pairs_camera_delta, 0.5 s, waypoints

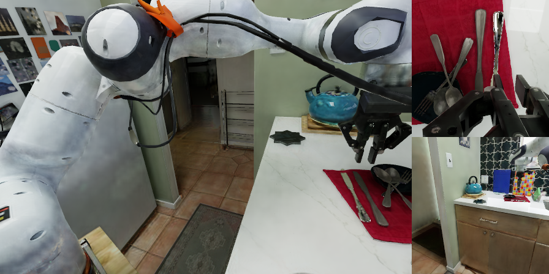R 379 49 481, 10 90 42, -94 -5 32, 23. Camera 410, -10 -90 -42

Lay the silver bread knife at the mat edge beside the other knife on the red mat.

done
